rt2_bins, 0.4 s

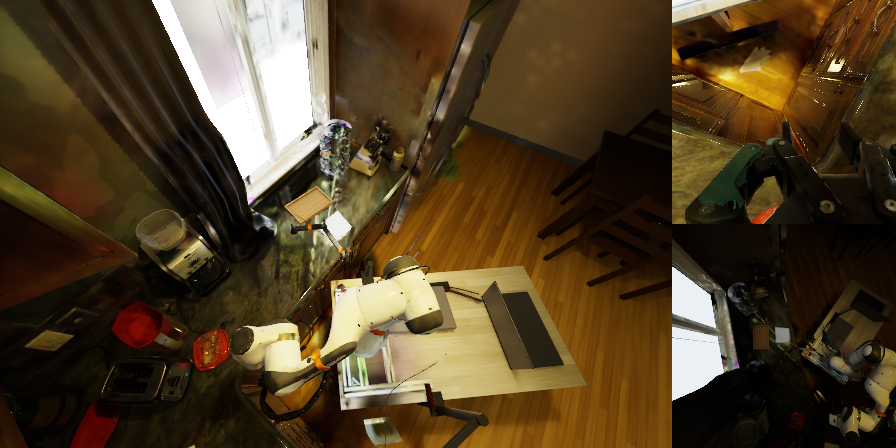R -133 325 227, -15 -7 -99, -95 28 12, 49. Camera -197 116 1267, 54 -5 -84, -9 -100 0

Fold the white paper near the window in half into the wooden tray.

0 164 136 139 127 124 113 112
